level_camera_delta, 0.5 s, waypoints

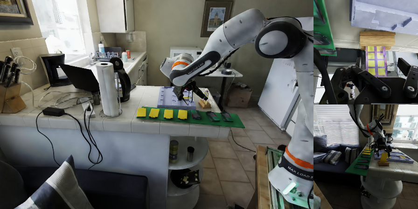R 303 393 895, 77 62 12, -14 -2 99, 84. Camera 460, 0 45 89, 100 -1 0

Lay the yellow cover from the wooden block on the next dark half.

R505476495487500578501
